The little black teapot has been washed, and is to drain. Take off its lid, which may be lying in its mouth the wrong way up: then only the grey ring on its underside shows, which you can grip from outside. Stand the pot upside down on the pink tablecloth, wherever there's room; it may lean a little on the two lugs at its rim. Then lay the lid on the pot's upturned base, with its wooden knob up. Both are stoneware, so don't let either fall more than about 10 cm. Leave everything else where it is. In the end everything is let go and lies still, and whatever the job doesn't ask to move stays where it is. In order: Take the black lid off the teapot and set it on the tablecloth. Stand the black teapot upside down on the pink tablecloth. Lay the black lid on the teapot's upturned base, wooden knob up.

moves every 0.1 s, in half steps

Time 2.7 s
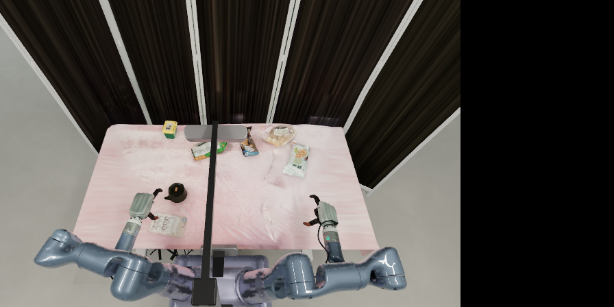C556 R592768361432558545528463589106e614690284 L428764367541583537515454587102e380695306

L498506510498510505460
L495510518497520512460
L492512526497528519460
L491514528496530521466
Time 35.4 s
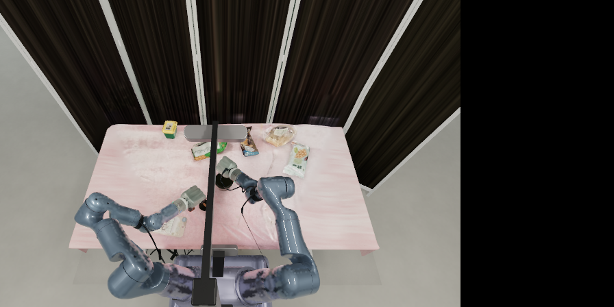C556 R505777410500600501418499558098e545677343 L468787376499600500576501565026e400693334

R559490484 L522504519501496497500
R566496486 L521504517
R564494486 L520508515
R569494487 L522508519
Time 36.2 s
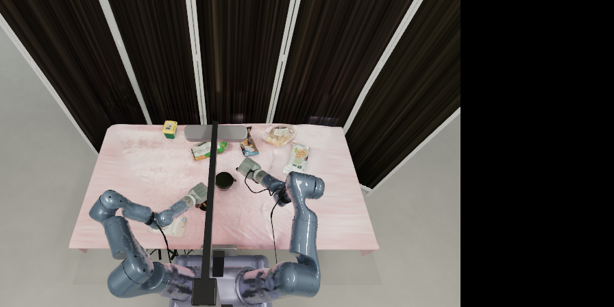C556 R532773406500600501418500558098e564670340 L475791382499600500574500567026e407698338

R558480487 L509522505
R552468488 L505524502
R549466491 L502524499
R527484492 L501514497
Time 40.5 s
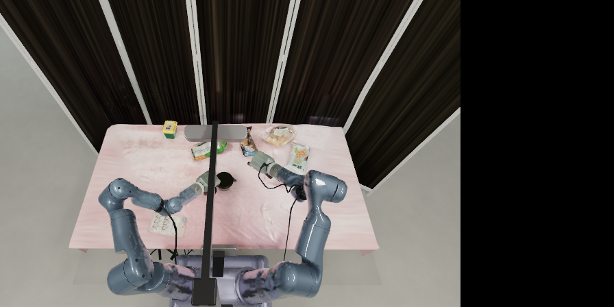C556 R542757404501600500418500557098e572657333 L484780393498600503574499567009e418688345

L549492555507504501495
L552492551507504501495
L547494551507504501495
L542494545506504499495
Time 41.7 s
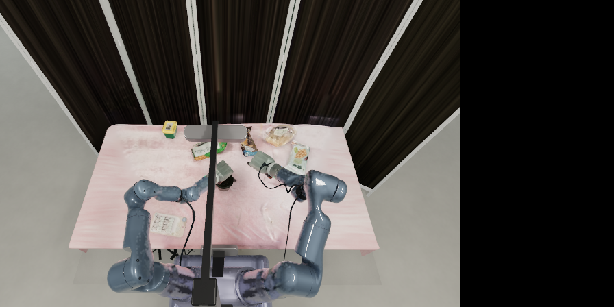C556 R542757404501600500418500557098e572657333 L498785409497599510576496564009e433696348

L506508508502502499495
L507508506
L504506505
L503502503
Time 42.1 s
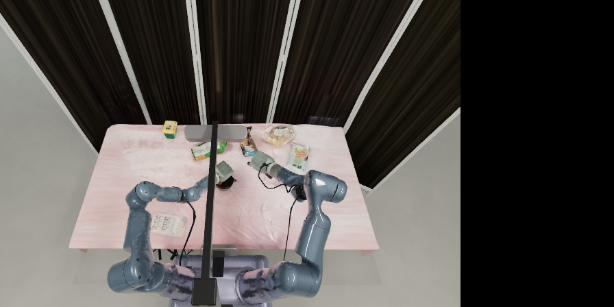C556 R542757404501600500418500557098e572657333 L499786410497599510577496564009e433698348

L502498504
L501496502
L503496501
L503496501
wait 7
L500498500500500500540
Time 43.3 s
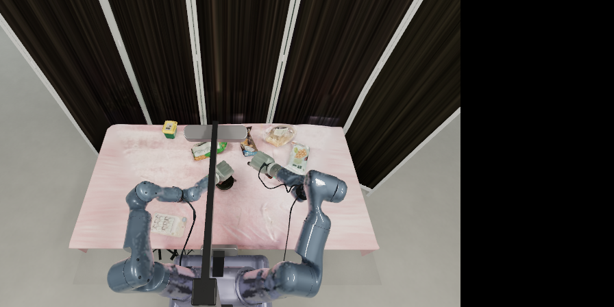C556 R542757404501600500418500557098e572657333 L499786410497599510577496564013e433697348

L500494500500500500540
L495462498500500500540
L490434493501500502531
L470438483503500501519
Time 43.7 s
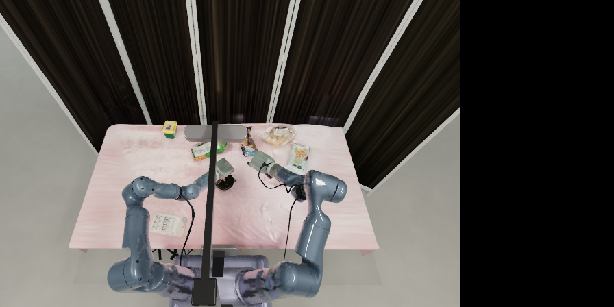C556 R542757404501600500418500557098e572657333 L498777409497599510577495564061e431690348

L455458468503500501507
L445474461
L443476462
L440478459
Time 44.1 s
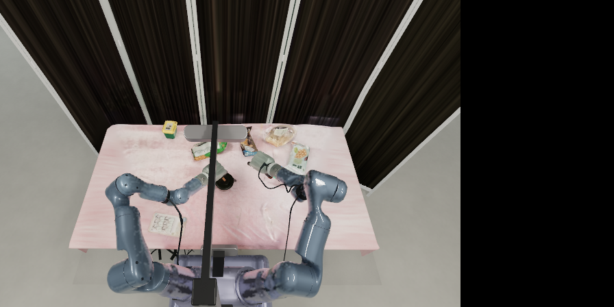C556 R542757404501600500418500557098e572657333 L489771401497599511577495564064e421682346

L442482458
L438466455
L431450450
L451422469
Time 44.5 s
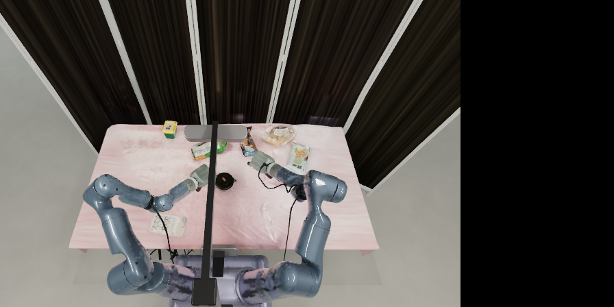C556 R542757404501600500418500557098e572657333 L477763391497599510577496564064e411673340

L476402487
L496432500
L498478501
L498504496
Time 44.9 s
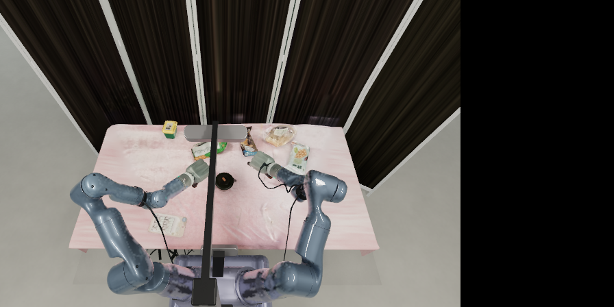C556 R542757404501600500418500557098e572657333 L476752391497599512577495564064e410662335

L498504496
L498504496
hold
hold
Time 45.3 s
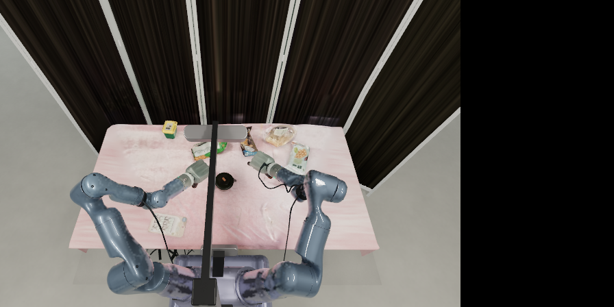C556 R542757404501600500418500557098e572657333 L475752390497599511577495564064e410662335

hold
hold
hold
hold
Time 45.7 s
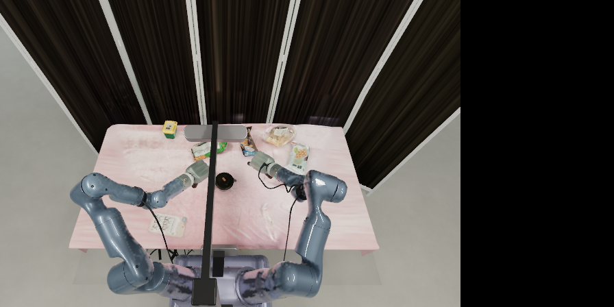C556 R542757404501600500418500557098e572657333 L475752390497599511577495564064e410662335

hold
hold
hold
hold
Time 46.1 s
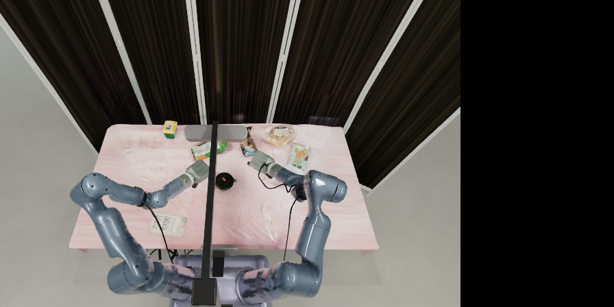C556 R542757404501600500418500557098e572657333 L475752390497599511577495564064e410662335

hold
hold
hold
hold
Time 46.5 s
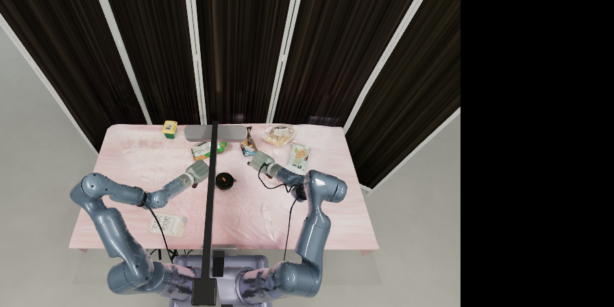C556 R542757404501600500418500557098e572657333 L475752390497599511577495564064e410662335

done
